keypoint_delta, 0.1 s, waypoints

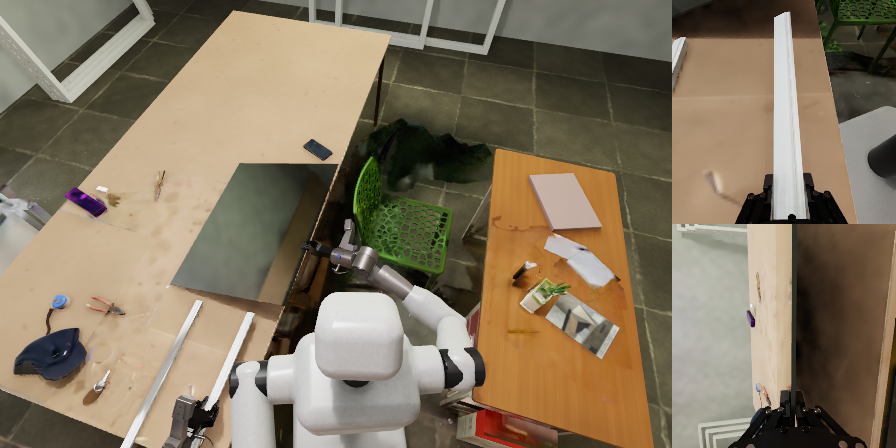R -127 1144 643, -84 33 42, 32 94 -10, 5. L -393 1222 137, 22 64 73, 96 0 -28, 30. Camera 1288, -1 84 54, 100 1 0

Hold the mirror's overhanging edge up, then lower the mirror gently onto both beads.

R500499500502505500499495501 L506505516471500508529500491
